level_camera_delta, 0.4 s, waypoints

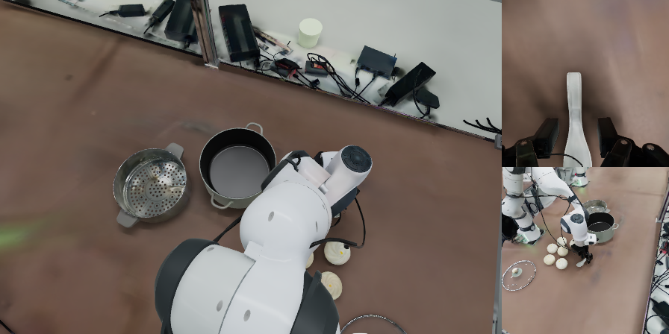R 224 936 242, 0 100 0, 66 0 75, 45. Camera 953, -1 93 36, 100 1 0

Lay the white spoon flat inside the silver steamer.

R499500497500500500499
